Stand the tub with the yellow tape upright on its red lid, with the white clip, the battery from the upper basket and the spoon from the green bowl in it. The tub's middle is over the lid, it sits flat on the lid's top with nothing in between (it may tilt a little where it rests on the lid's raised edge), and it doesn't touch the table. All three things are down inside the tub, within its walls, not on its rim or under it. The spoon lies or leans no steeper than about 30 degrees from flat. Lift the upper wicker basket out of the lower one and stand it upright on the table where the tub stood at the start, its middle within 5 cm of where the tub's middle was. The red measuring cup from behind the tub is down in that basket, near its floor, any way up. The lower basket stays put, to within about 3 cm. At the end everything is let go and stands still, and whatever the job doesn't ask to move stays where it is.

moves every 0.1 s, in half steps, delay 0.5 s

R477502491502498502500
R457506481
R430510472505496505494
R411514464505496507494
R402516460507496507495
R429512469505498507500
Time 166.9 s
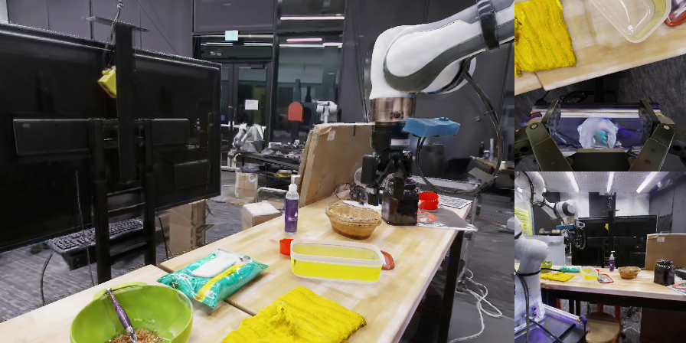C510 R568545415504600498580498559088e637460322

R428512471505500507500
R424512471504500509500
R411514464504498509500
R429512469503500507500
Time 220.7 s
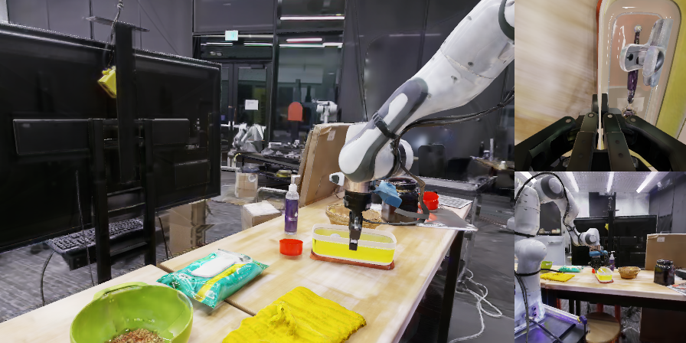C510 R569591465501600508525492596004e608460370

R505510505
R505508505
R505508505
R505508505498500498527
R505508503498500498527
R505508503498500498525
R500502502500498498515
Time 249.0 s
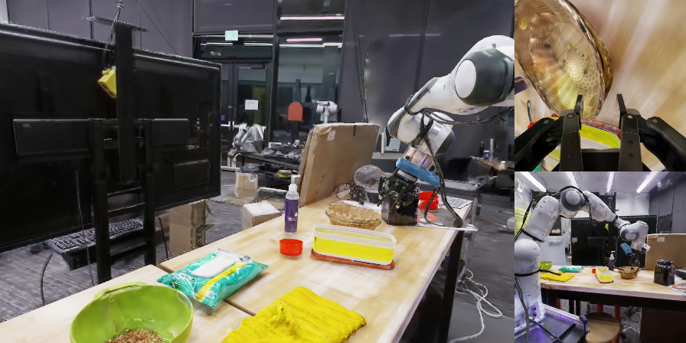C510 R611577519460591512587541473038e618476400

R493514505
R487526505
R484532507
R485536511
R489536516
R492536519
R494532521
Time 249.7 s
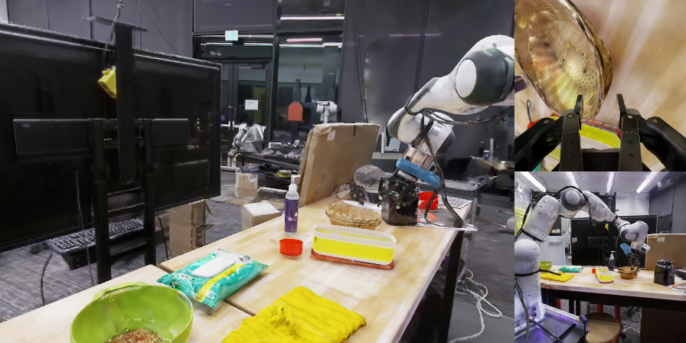C510 R610578518460591511587542473038e618476400

R496530522
R496530522
R496530522
R498526520
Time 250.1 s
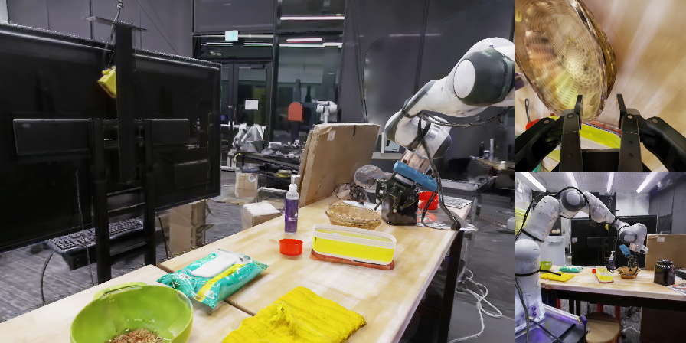C510 R607581517460591510587542473038e617477401

R500520520
R500516518
R502512519
R502512519504502499462
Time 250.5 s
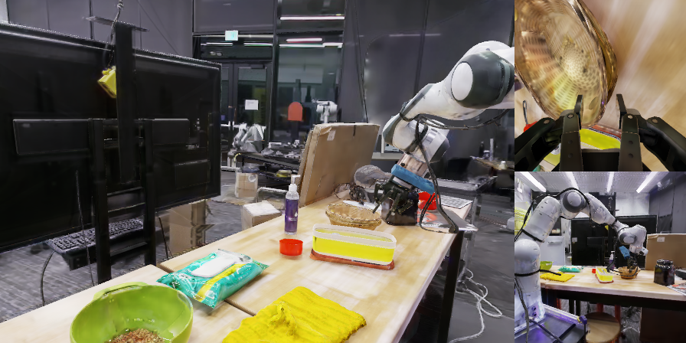C510 R606584517460591510587542473038e617478401

R502512519504502499462
R501512516504502499464
R500510512502502498475
R500504510500502500485
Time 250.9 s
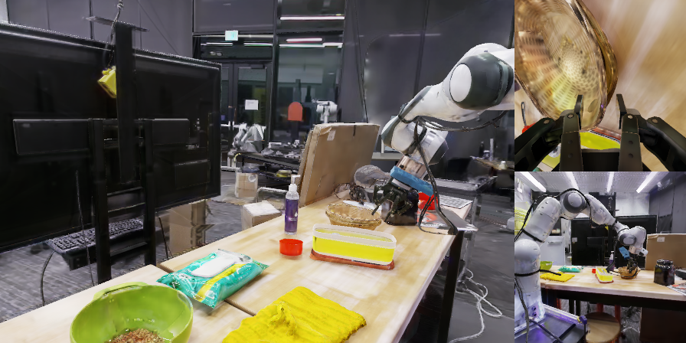C510 R606584518460591510587542473037e616479402

R499500506500500500494
R499500504500500500495
R499500504500500500495
hold
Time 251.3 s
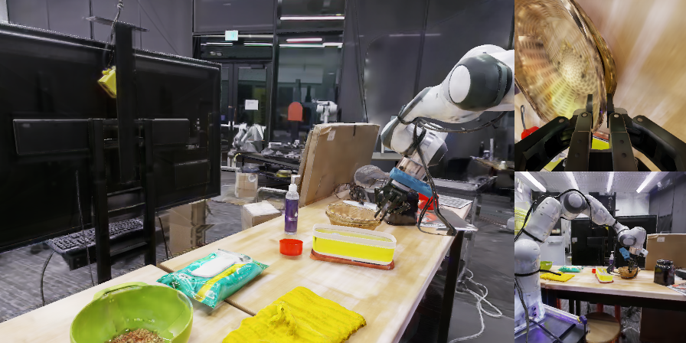C510 R606586519460591512587542473006e616479402

hold
hold
hold
hold
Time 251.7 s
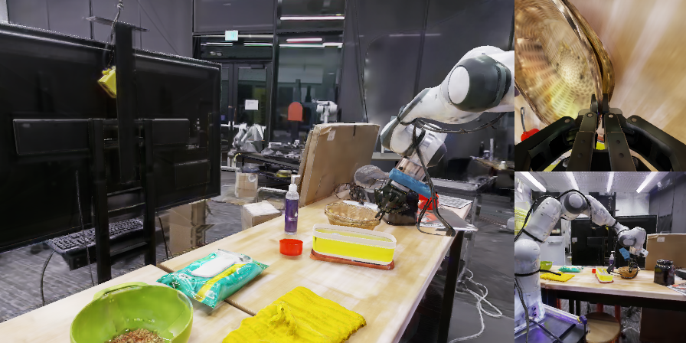C510 R606586520460591513587542473005e616479403

hold
hold
hold
R500474498
